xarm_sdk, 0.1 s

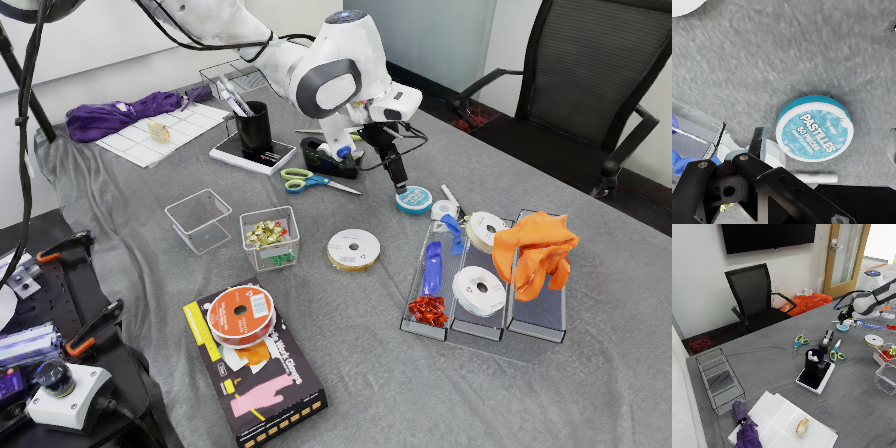R 762 -168 75, 25 -13 -96, 42 91 -2, 88. Camera 234 -709 631, 42 61 -67, 80 -60 -4
arm.set_servo_cartesian([761.6, -168.3, 74.9, -178.8, 16.2, 155.8])
arm.set_gripper_position(850)

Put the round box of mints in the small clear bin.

arm.set_servo_cartesian([779.2, -175.7, 60.9, -180.1, 14.8, 156.3])
arm.set_gripper_position(846)
